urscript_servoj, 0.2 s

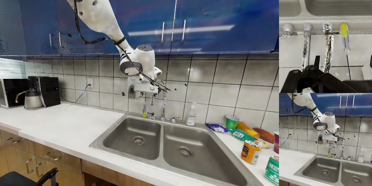R joints -5 9 -14 -122 60 163 -74, 654 -230 477, 67 0 -75, 0 100 0, 86. Camera 16 -326 598, 95 25 -17, 27 -96 6
servoj([-0.0855, 0.1643, -0.2404, -2.1223, 1.0462, 2.8527, -1.2858])
rq_move(5)

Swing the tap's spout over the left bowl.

servoj([-0.0804, 0.1555, -0.2430, -2.1318, 1.0434, 2.8644, -1.2821])
rq_move(7)
